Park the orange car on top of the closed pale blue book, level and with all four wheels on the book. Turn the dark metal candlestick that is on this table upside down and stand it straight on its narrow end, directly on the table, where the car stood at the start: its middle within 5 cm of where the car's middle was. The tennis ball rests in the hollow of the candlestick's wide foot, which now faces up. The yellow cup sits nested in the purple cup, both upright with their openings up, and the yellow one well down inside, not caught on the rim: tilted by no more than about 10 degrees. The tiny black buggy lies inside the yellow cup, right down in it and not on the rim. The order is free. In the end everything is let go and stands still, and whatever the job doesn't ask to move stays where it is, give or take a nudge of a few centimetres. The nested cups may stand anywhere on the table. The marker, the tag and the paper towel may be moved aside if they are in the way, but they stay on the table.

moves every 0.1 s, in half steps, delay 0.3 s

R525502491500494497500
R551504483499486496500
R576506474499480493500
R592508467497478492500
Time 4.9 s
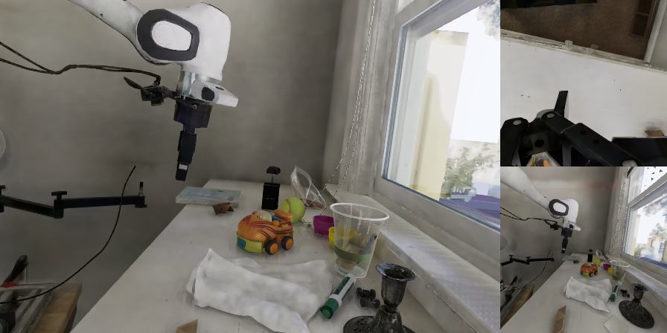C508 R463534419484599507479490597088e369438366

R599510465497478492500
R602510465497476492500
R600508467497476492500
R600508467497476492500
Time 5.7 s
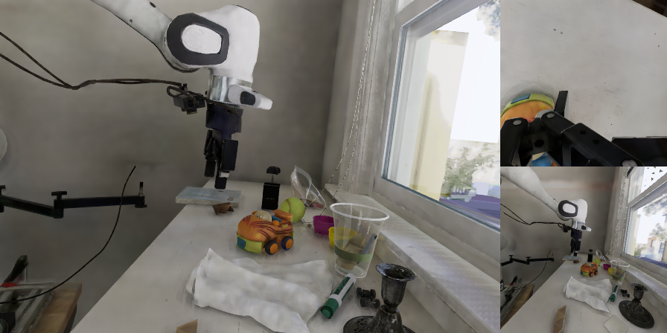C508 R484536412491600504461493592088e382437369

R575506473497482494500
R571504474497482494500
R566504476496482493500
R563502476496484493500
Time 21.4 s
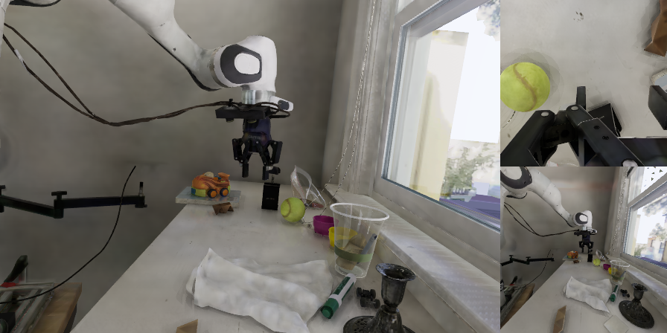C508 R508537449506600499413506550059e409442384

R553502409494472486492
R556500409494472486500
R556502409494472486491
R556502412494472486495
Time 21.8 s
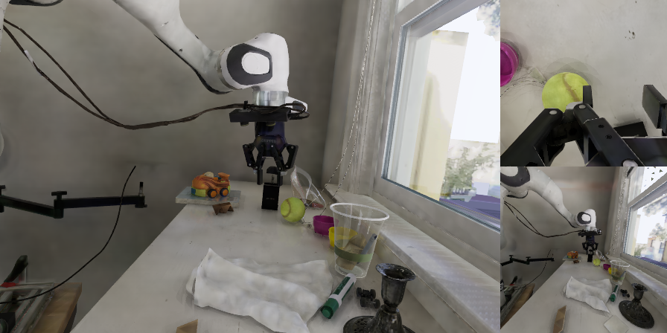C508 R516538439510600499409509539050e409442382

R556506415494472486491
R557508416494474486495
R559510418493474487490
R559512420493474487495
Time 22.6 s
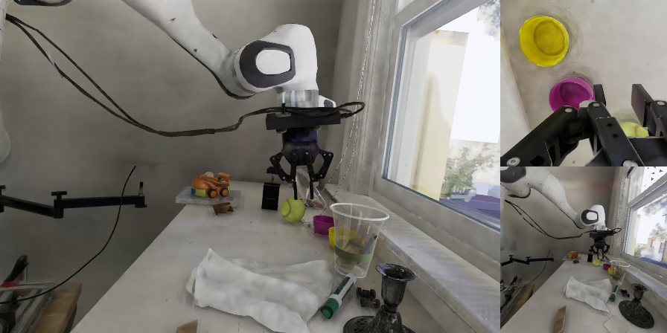C508 R533539415518598500403517514031e412443378

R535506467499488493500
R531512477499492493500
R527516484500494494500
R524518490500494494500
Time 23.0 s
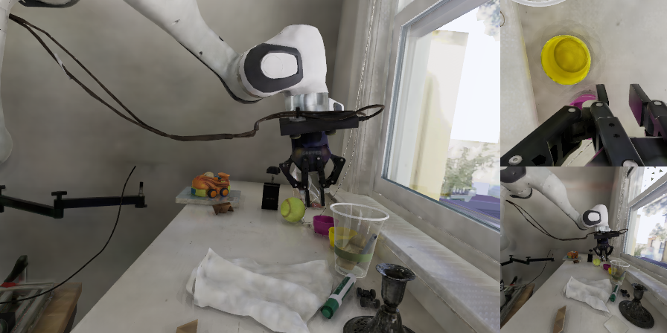C508 R538540408520598500402520506026e415443377

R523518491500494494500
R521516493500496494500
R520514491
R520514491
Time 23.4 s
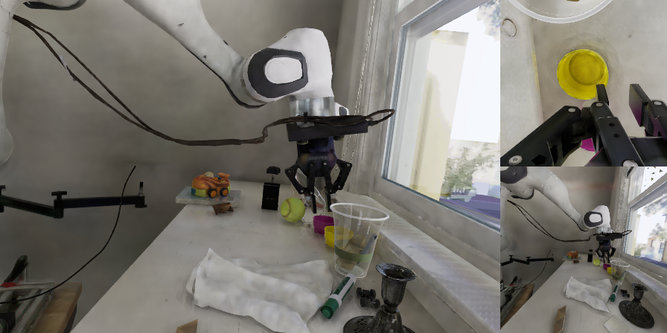C508 R541543405521598500402521502026e417444377

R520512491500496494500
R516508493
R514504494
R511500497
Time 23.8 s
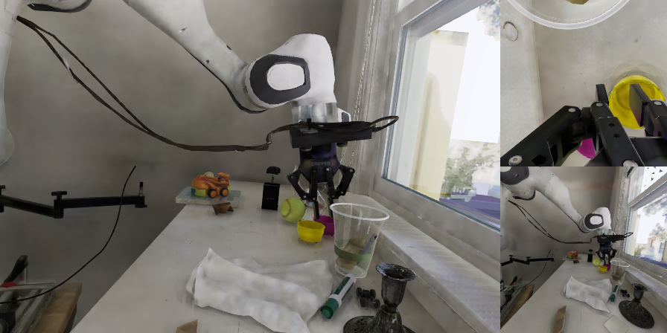C508 R542545405521598500402521501026e418445377

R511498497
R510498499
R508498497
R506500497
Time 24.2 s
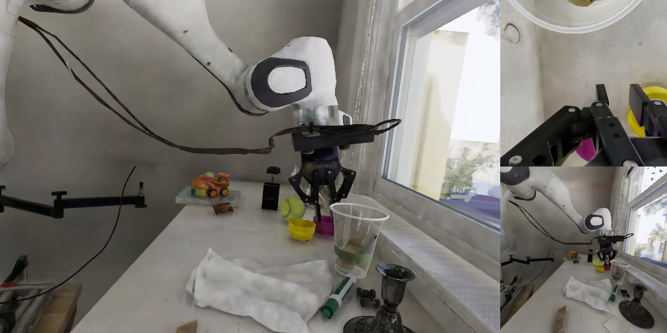C508 R543546404521598500402521500026e419445377

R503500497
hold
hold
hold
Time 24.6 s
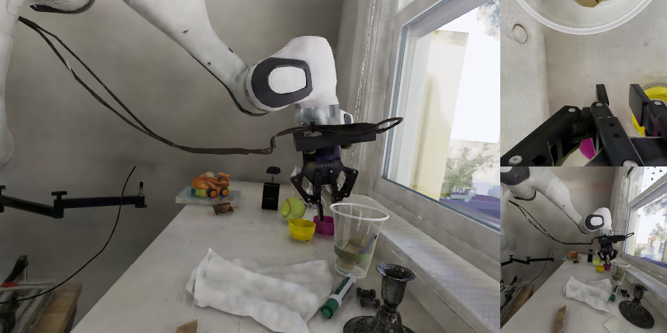C508 R544545404523597500403523500026e419445377

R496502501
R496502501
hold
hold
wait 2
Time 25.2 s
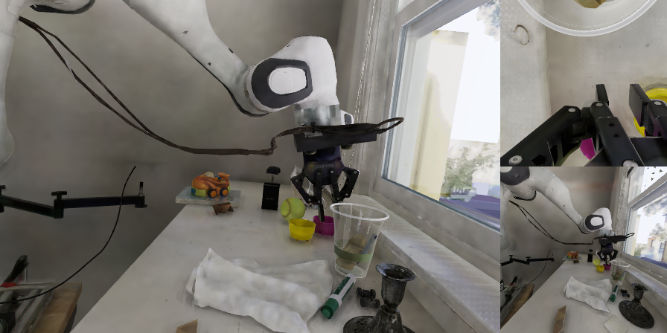C508 R544546404523597500403523500026e419445377

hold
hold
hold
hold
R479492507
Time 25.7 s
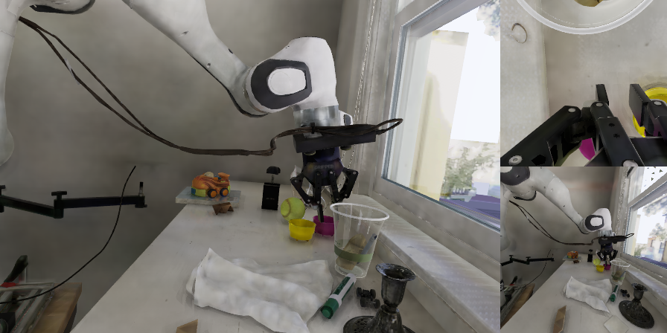C508 R544546404523597500403523500026e419445377

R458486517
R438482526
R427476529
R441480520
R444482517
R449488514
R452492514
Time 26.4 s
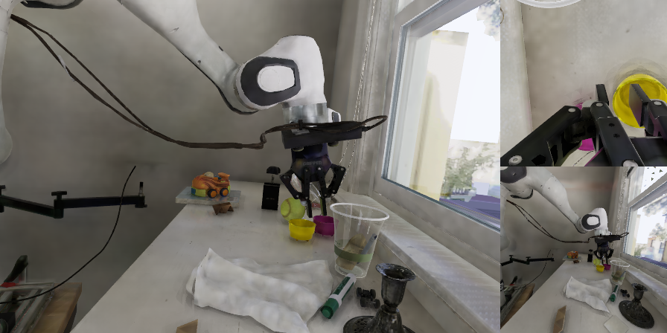C508 R538545408523597501403523498026e414443377

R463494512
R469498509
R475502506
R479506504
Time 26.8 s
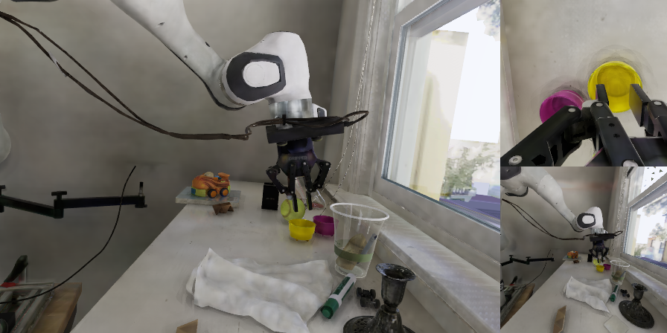C508 R530543411522597501403522498026e409441377

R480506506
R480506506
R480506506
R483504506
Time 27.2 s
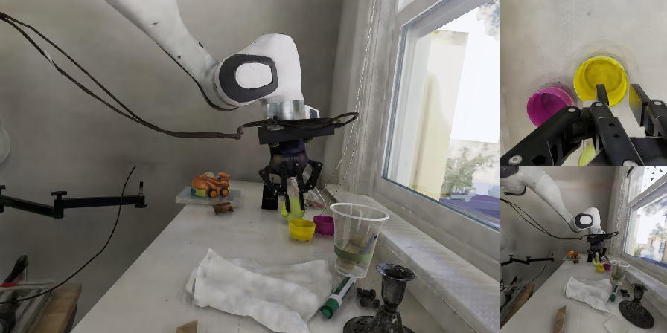C508 R527545412522597502403522499026e407440376

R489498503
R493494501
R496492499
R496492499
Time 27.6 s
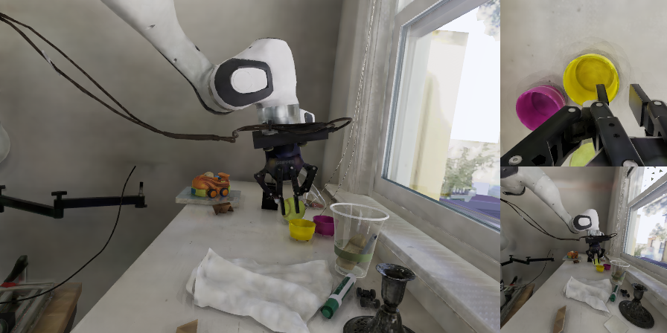C508 R525546413522598502402522499026e406440376

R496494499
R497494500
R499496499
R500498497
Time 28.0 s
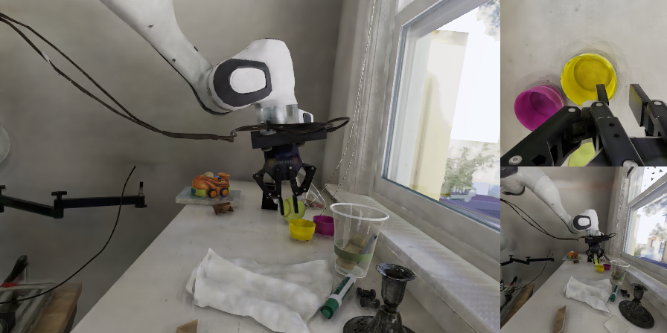C508 R525546413522597501403523499026e405440376

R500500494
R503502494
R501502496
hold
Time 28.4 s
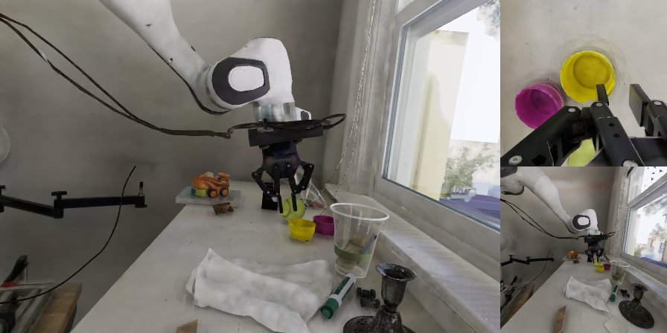C508 R524545413523597500403523500026e405440376

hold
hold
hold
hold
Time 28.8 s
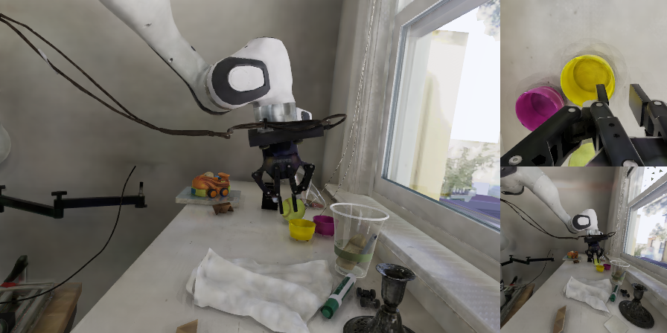C508 R524546413523597500403523500026e405440376

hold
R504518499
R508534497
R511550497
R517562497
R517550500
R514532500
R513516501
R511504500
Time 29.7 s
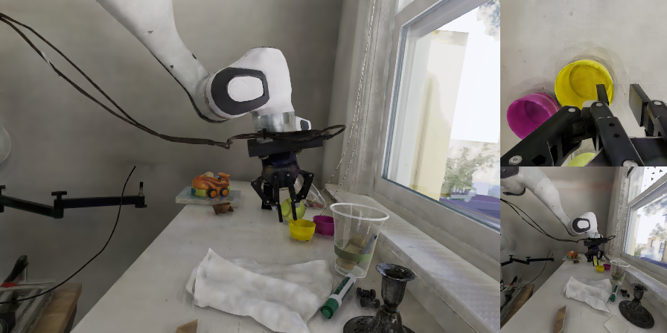C508 R525552412523597500403523500026e407441377

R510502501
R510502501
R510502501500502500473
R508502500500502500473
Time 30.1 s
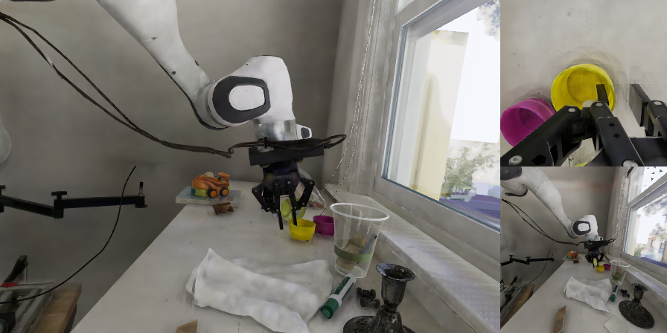C508 R525554412523597500403523500026e409441377

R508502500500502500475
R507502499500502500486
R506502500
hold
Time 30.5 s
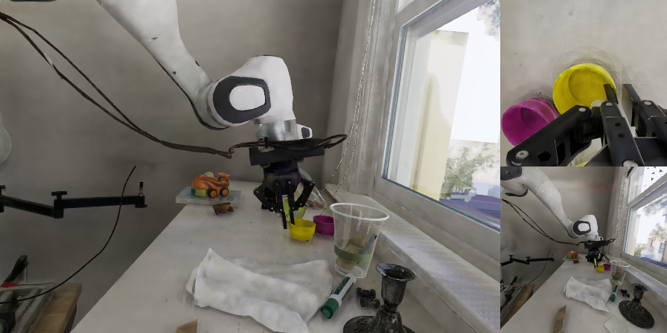C508 R526554413523597500403523500004e409441377

hold
hold
hold
hold
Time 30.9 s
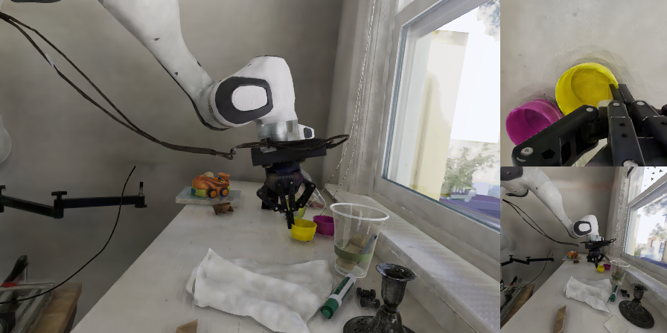C508 R527554412524597500403524501004e410442377

hold
R496488501
R496476501
R499454501
R500432503
R511426514
R523428525
R534450534
R538470538
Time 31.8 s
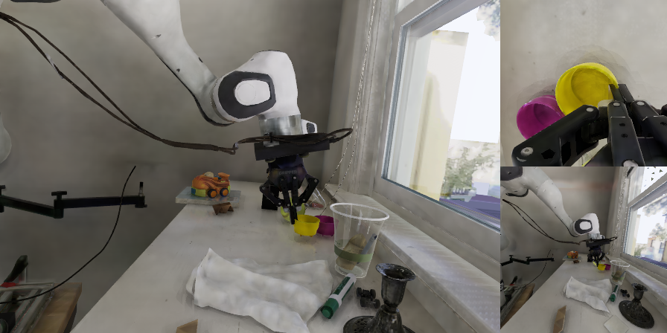C508 R529550413524597500403524501004e410442377

R540490537
R528500528
R526502525
R521498521
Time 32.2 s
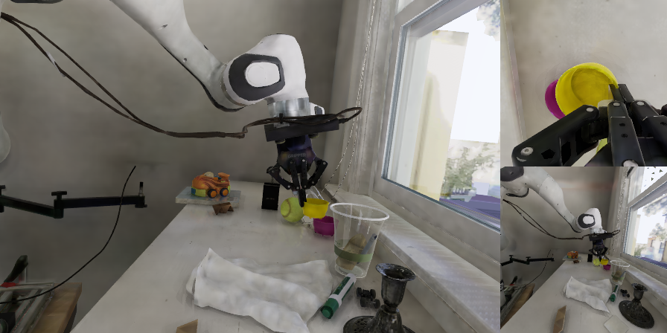C508 R534542417525597500403525501004e411442378

R519494521
R517492520
R514492520
R513492518
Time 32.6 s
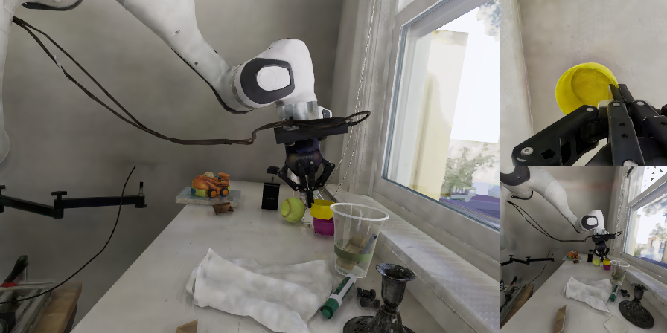C508 R538543420525597500403525501004e416444380

R511492517
R509492514
R503492511
R500492508
